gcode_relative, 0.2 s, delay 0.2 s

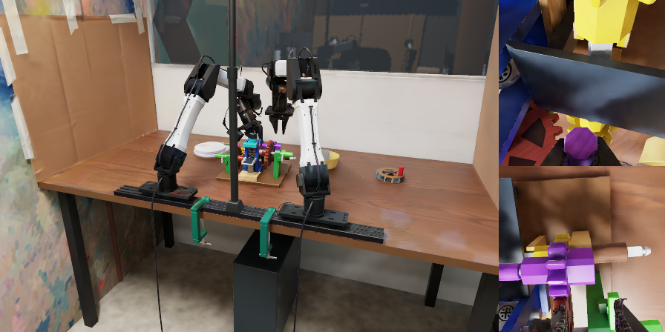R 368 -39 183, 17 1 -99, 3 -100 -1, 23. L 373 45 119, -20 -51 -83, 97 4 -25, 14. Camera -982 -405 575, 88 32 -36, 34 -94 0

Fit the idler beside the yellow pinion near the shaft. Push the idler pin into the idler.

T1 G91 G1 X0.0 Y0.0 Z0.0 A0.0 B0.0 C0.0 S21.9
T2 G91 G1 X-0.2 Y-4.1 Z1.3 A-0.4 B-0.4 C0.2 S0.0
